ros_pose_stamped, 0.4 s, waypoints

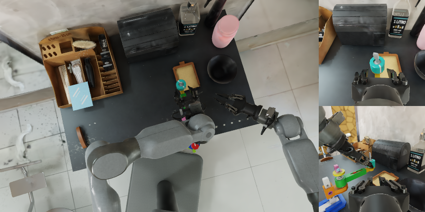R 618 -123 152, 31 89 -34, 94 -33 1, 21. L 638 31 118, 63 27 -73, 41 -91 2, 59. Camera 421 114 1150, 12 1 -99, 14 -99 1
right_pose: {position: {x: 0.6184, y: -0.1229, z: 0.1521}, orientation: {x: -0.665, y: -0.475, z: -0.470, w: 0.332}}
right_gripper: {position: 0.0210}
left_pose: {position: {x: 0.6377, y: 0.0312, z: 0.1176}, orientation: {x: -0.908, y: -0.197, z: -0.364, w: 0.067}}
left_gripper: {position: 0.0595}

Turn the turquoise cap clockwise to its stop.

right_pose: {position: {x: 0.6184, y: -0.1230, z: 0.1520}, orientation: {x: -0.665, y: -0.476, z: -0.470, w: 0.332}}
left_pose: {position: {x: 0.6507, y: 0.0381, z: 0.1246}, orientation: {x: -0.920, y: -0.146, z: -0.361, w: 0.050}}
left_gripper: {position: 0.0598}
